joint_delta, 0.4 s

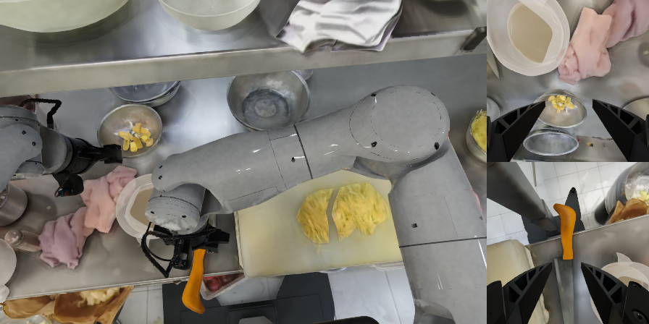R joints 5 -88 -16 -99 19 16 70, 236 118 91, -17 5 -98, 26 97 0, 48. L joints 125 27 -108 -107 41 -39 -26, 445 325 137, 33 -9 -94, 2 100 -9, 89. Camera 110 29 773, 42 -5 -91, -12 -99 0

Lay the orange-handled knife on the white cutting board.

R432469436527456511437499 L500500500500500500500501
